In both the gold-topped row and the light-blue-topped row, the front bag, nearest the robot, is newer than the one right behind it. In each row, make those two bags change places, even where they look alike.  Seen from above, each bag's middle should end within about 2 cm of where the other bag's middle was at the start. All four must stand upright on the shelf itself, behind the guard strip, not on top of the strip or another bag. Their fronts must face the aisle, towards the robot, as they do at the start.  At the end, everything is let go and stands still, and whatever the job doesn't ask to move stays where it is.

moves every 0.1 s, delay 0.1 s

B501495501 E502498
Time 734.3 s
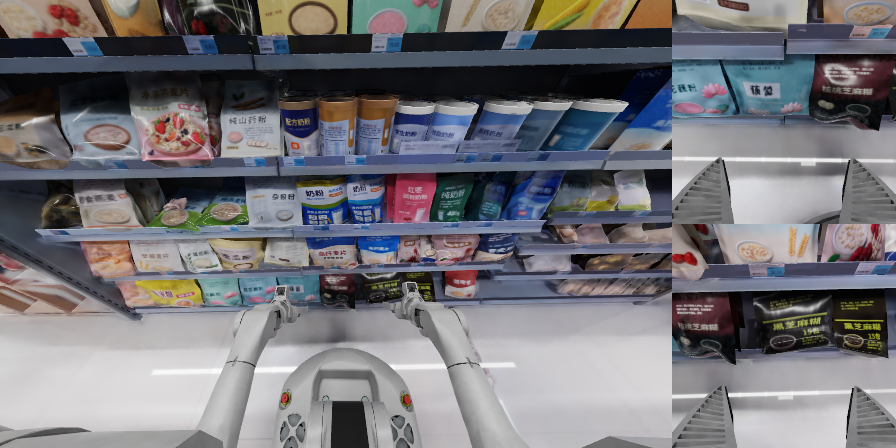C542 R566708346503586551600498498119e552604227 L449712343500588547600499502119e438605228 E500542

B502490501
B503486502
B503482501
B504480501
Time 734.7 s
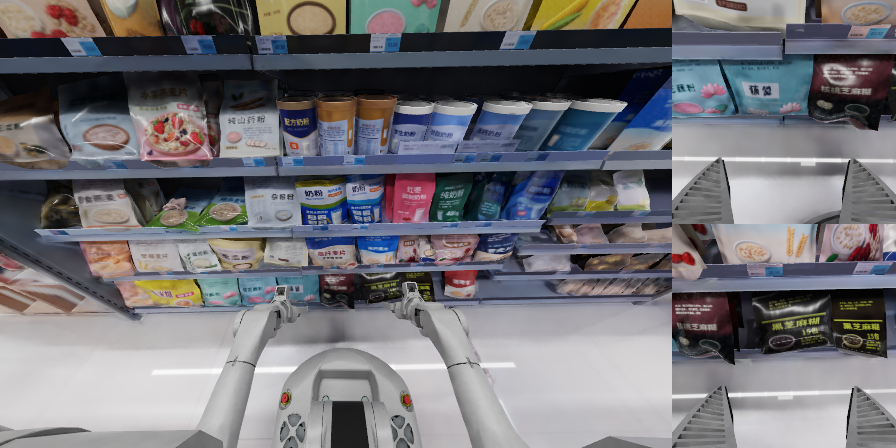C542 R566709347504586551600498496119e549605228 L448712346500588547600499501119e436605231 E500542

B505479501
B505479502
B506478502
B506478502
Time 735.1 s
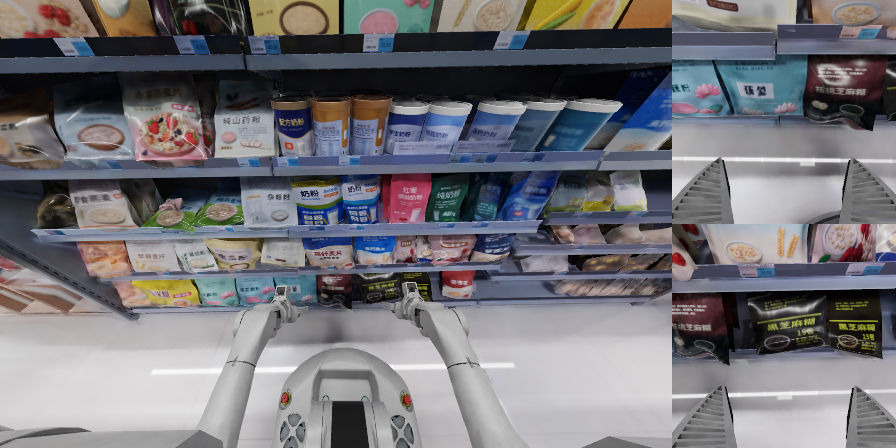C542 R568709348503586551600498498119e554605229 L450713345500588547600499503119e440605230 E500542

B506478501
B506479501
B506479502
B506479502
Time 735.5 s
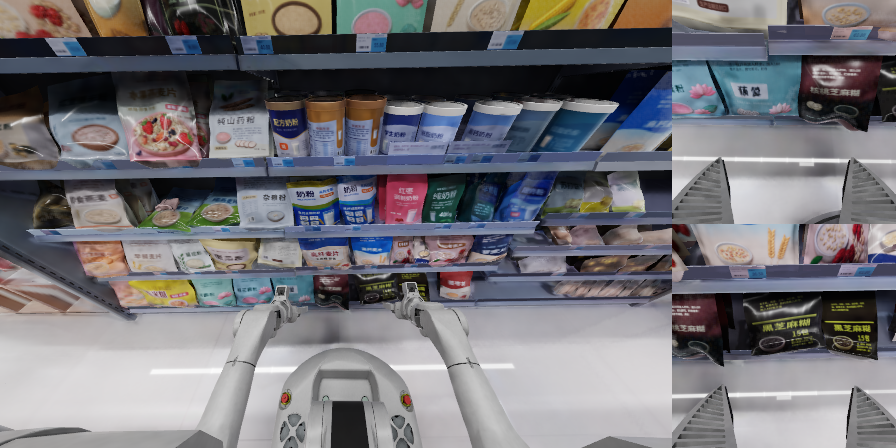C542 R568710347503586551600498498119e554606228 L451714344500588547600499503119e441606229 E500542

B506479502
B506479502
B506478502
B505478502
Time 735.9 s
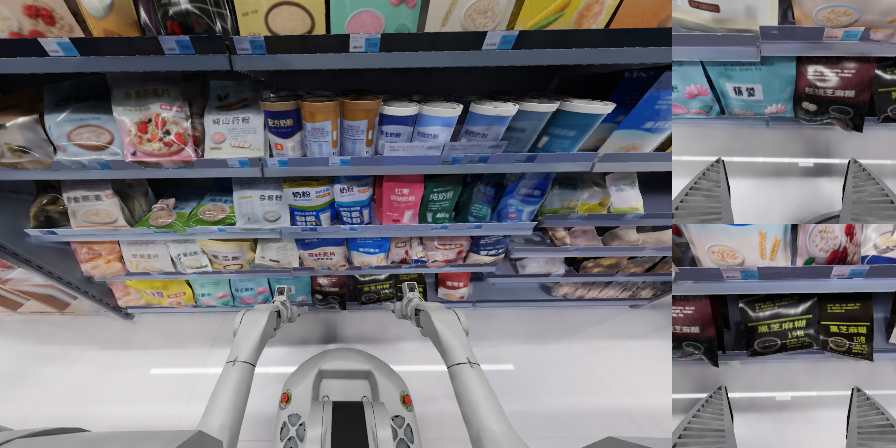C542 R566710345503586551600498497119e550606226 L448714343500589547600499502119e437606228 E500542

B505478501
B505478501
B506479501
B506479502
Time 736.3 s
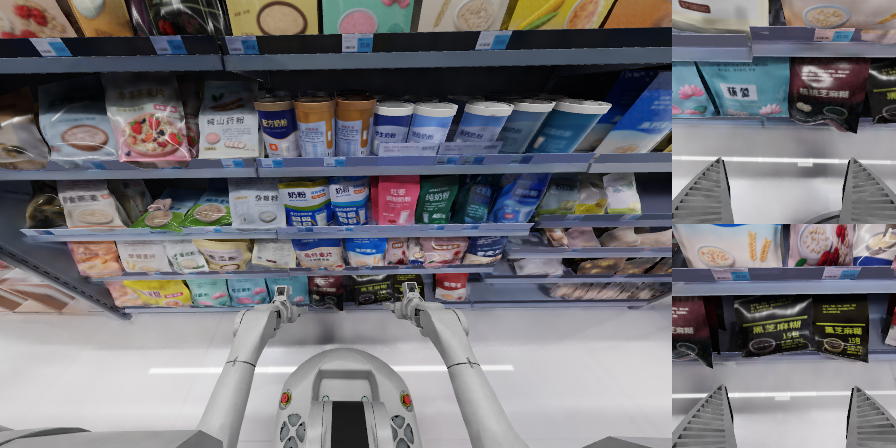C542 R564710350503586551600498498119e549606231 L446714347500589547600499502119e435606232 E500542

B506479502
B506479502
B506479502
B506478502
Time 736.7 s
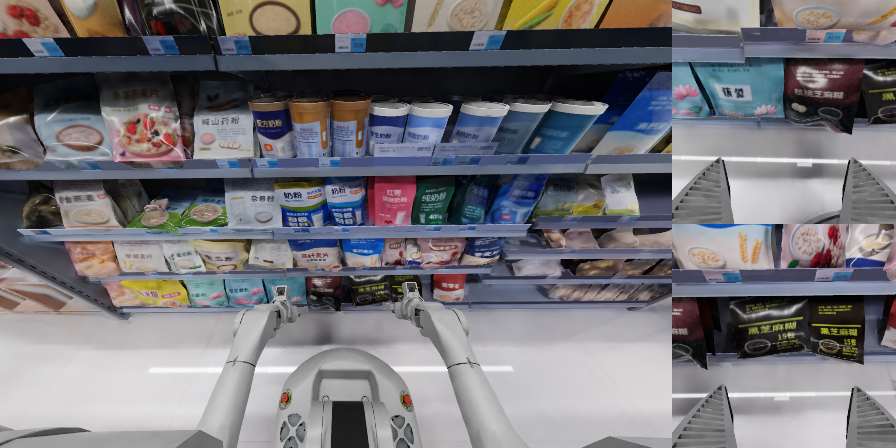C542 R566708347503586551600498497119e551604228 L449712345500589547600499502119e438604230 E500542

B506478501
B506478501
B505483501
B504488501
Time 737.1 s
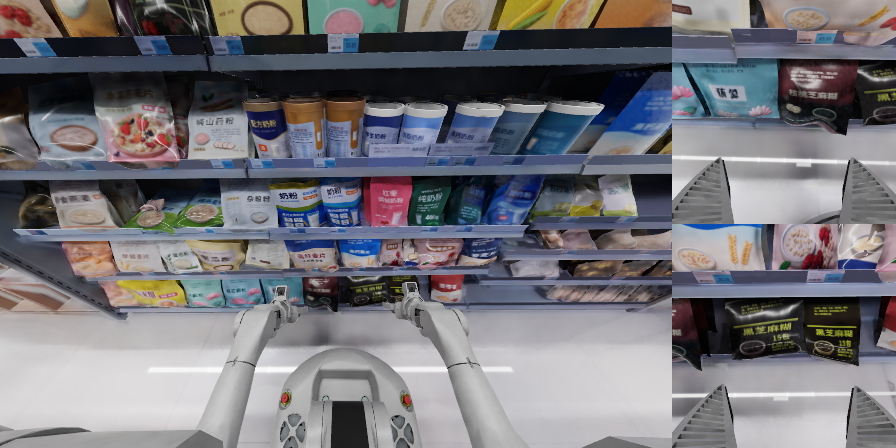C541 R566705348502586551600498498119e552601229 L449709344499589547600499503119e439601229 E500542

B503493501
hold
hold
hold
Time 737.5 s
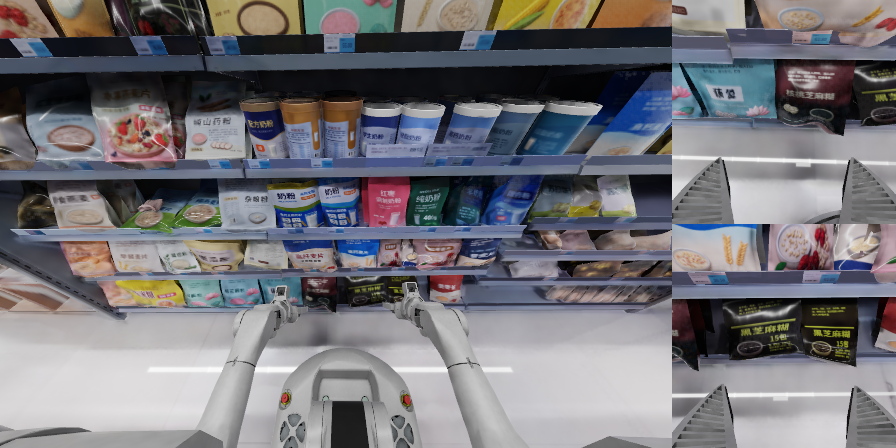C542 R566710348502586551600498499119e553606228 L449714344499589547600499503119e439606228 E500542

hold
R491481510505497502500 L500479507505502501500
R481462520511493504500 L501458514511504502500
R476452525514491505500 L501448517514505503500
R477452523514491504500 L500449515514505503500
R476452523513491504500 L500449515513505503500
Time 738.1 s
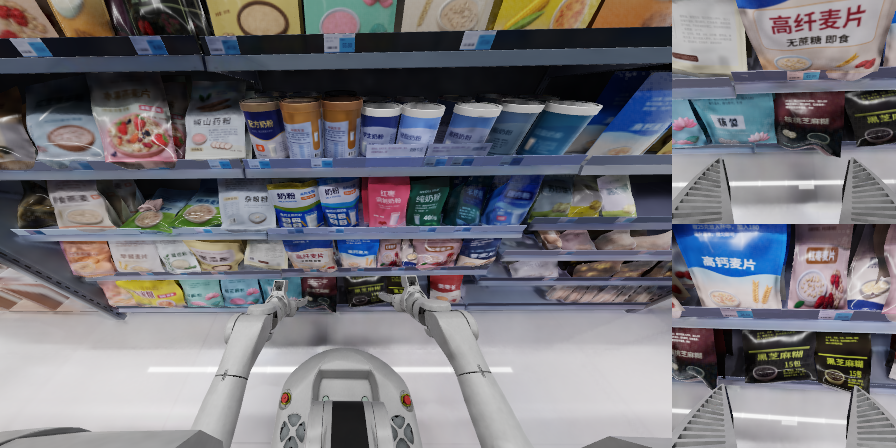C542 R560696356493578562600502507119e556606224 L449699350500581559600501499119e437605221 E500542

R475452523513491505500 L501448516513505503500
R476452524514492505500 L501447517514505503500
R476452524514492504500 L501447516514505503500
R475451523514491504500 L502448515514505502500
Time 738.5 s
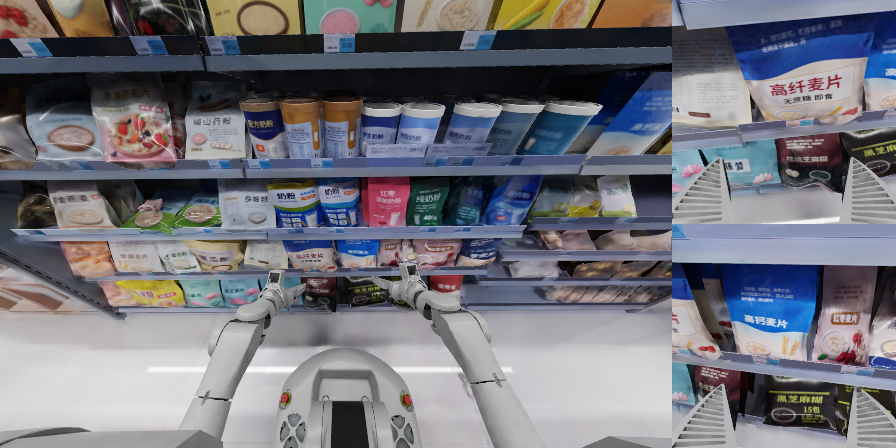C542 R551677365481565574598506520119e560606220 L449678356501569573600506493119e433602214 E500542

R474451523514491505500 L502447516514505502500
R475451524513491505500 L500447516514504503500
R476450525513491505500 L500447517514504503500
R477447527514492504500 L501447516514505503500
